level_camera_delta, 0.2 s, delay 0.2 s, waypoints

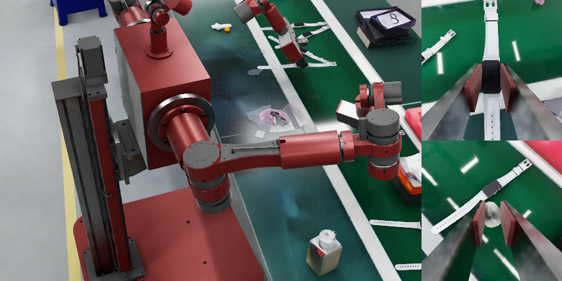R 475 1193 1313, 27 85 45, 86 0 -51, 19. L 316 1174 1651, 53 85 2, 5 -1 -100, 22. Base. Head 9 41. Camera 1260, 0 68 73, 100 0 0

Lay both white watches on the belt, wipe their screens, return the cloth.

R501499500500500500497 L590500430500473500478 B500500500 E499499
